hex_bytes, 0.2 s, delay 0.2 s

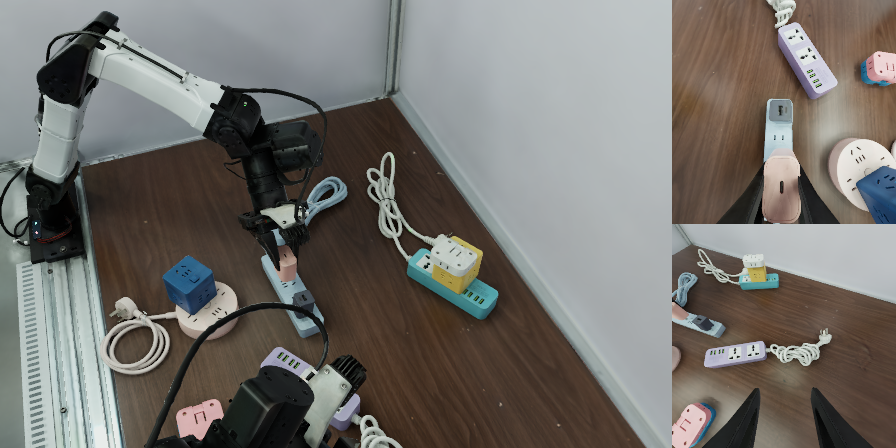R 0 709 336, 52 67 53, 71 0 -70, 51. L -79 804 675, 23 81 -55, -89 -6 -45, 27. Camera 896, 0 73 69, 100 0 0

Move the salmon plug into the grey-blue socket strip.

80080080080080080073C8048017FC800800800FFF
